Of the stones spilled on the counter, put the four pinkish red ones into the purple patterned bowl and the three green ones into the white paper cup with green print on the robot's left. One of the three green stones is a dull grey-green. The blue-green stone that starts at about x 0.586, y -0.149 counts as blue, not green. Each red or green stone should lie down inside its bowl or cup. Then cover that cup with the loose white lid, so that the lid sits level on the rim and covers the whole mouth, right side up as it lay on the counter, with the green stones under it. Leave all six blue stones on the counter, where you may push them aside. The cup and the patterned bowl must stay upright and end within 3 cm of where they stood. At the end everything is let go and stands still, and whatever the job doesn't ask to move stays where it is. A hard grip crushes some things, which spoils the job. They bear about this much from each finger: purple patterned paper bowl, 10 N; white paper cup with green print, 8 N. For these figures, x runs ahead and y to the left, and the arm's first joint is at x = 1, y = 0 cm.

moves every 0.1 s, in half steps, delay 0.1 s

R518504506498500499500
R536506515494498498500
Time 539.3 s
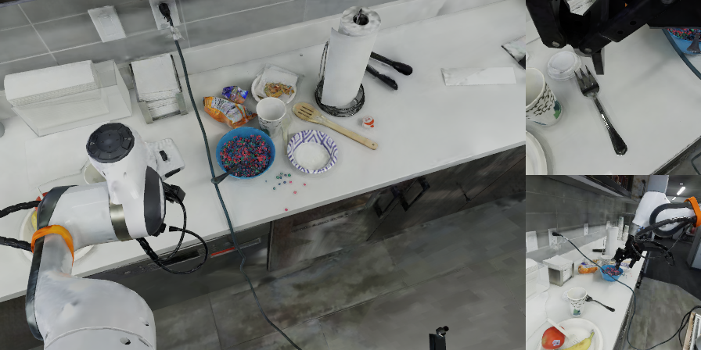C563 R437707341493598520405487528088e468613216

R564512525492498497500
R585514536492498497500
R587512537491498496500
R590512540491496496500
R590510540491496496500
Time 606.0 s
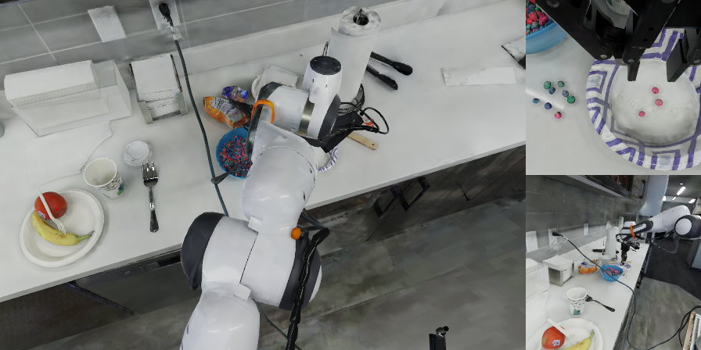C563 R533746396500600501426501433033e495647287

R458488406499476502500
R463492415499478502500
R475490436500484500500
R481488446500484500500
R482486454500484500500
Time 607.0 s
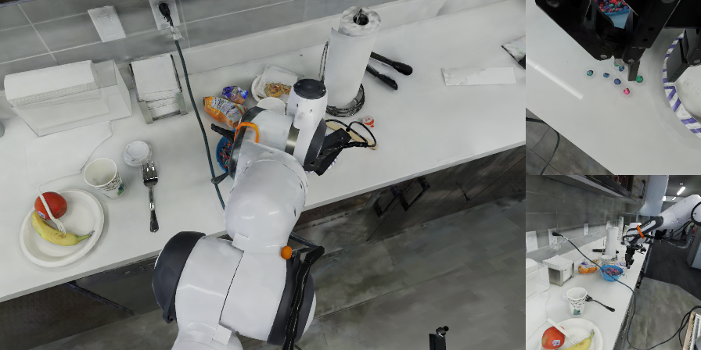C563 R524746379500600500438500422033e490632275

R490486473502482501500
R492486477502484501500
R497486480502488501500
R498486486502490501500
R500486490502492501500
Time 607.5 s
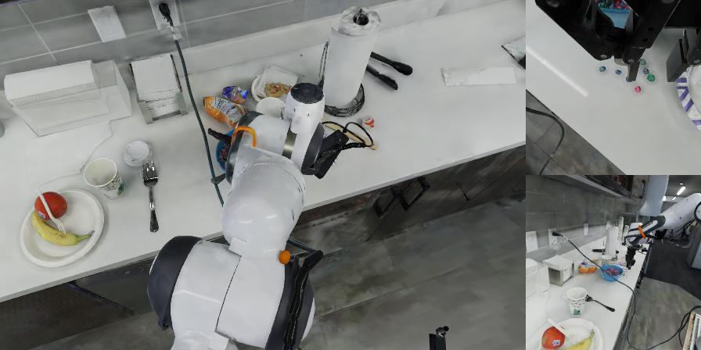C563 R522746376500600499443499418033e490630273

R499488492502494501500
R500488493
R501492496
R500496497
hold
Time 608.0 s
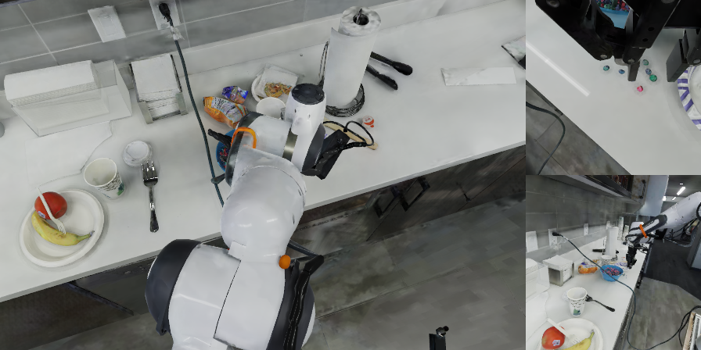C563 R522744375500600500445500416033e490629271

hold
R498502503
hold
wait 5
R499514502500500500489
R499528502500500500489
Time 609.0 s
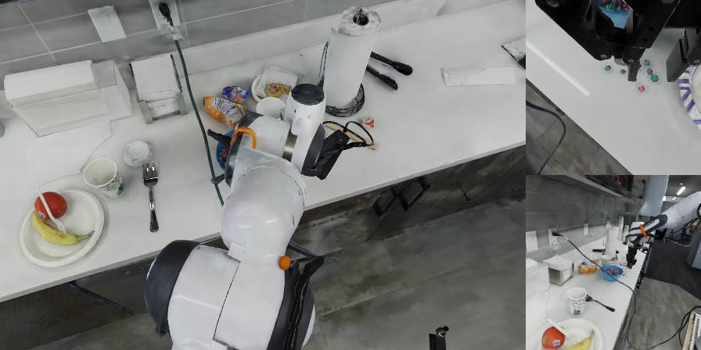C563 R522744375500600500445500416032e490629271

R499544502500502500491
R498556499
R498556499
R500552500
R502546501
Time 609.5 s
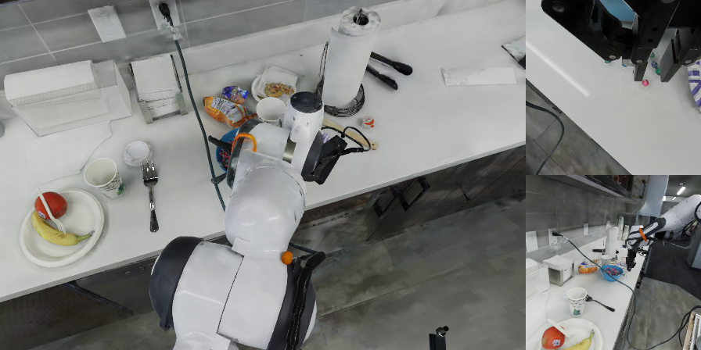C563 R522750375499600500446500416021e490630273

R503540500
R503530500
R503526500
R503524500
R504520501
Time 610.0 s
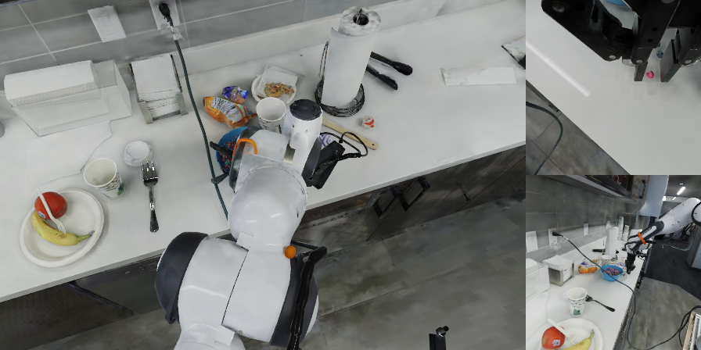C563 R521756375499600500446500416021e491632275

R506520499
R506520499
R506520499
R506520499
R506516499
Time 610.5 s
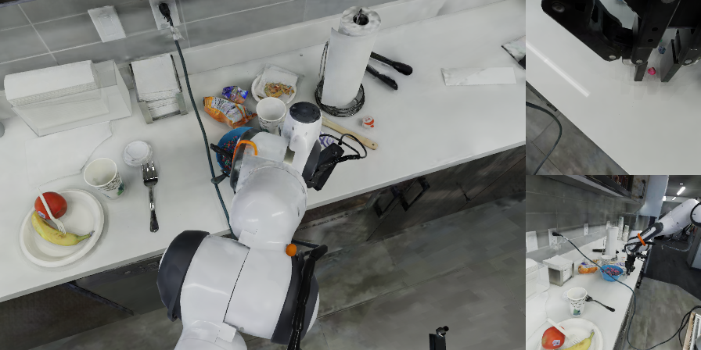C563 R521758375498600501445500416021e492633276

R506514499
R506512499
R506510499
R506508499
R506508499
R506508499500502497479
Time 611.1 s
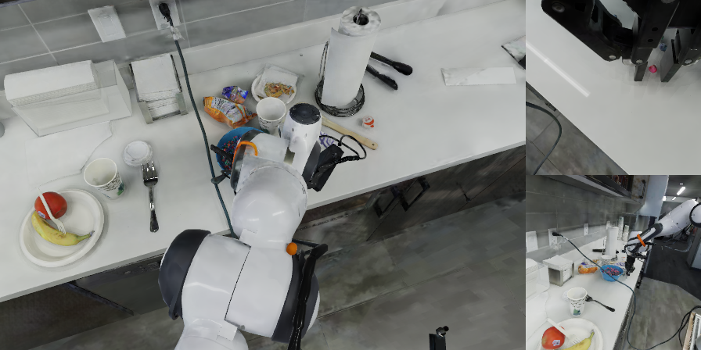C563 R521760375498600501445500416021e492634276

R506506499500502497479
R504504498498500496481
R504504498498500496490
R501504498498500499495
R501504498498500499495
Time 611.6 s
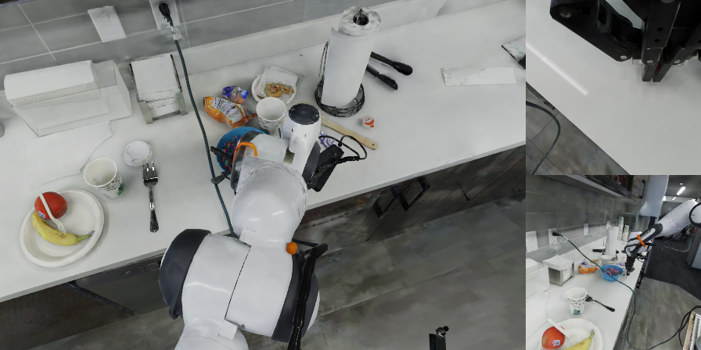C563 R522760375499600500445500417006e492634276

R501504498500500500495
R501504498
R501504498
R501504498
R501504498
R501504498
R501504498
R501504498
R501504498
R501504498
R501504498
R501504498
R501504498
R501504498
R501504498
R501504498
R501504498
R501504498
R501486498
R501468498
R501432498
R500394500
R513376527499494502495
R526374549496488502495
